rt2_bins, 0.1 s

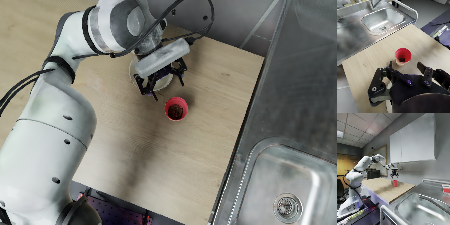R 588 -78 139, -43 -51 -74, -76 65 0, 87. Camera 437 -127 869, 13 4 -99, 33 -95 0

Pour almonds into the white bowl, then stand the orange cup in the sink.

0 123 123 120 128 128 128 4
